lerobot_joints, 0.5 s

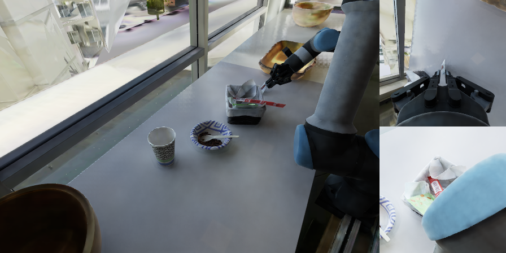R joints -246 -69 109 -107 -51 -35, 454 -307 48, 45 54 -71, -45 -55 -71, 14. Camera 106 576 561, 54 -52 -66, -72 -69 -4
{"j1.pos": -246.1, "j2.pos": -69.2, "j3.pos": 109.5, "j4.pos": -106.5, "j5.pos": -50.6, "j6.pos": -35.0, "grip.pos": 17}

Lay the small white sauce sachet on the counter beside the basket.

{"j1.pos": -248.2, "j2.pos": -69.3, "j3.pos": 108.0, "j4.pos": -103.4, "j5.pos": -51.5, "j6.pos": -37.4, "grip.pos": 33}
